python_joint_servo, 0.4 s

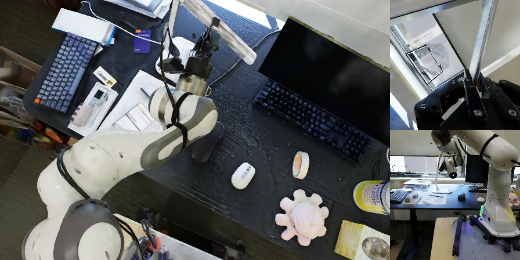R joints 71 54 -56 -109 -142 127 -42, 773 213 311, 97 4 22, -18 -49 85, 13. Camera 324 84 1044, 19 8 -98, 38 -93 -1
arm.servo_j([1.243, 0.944, -0.975, -1.895, -2.482, 2.211, -0.742])
arm.gripper.move(0.013)

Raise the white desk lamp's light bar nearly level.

arm.servo_j([1.344, 0.916, -0.995, -1.972, -2.308, 2.295, -0.934])
arm.gripper.move(0.000)
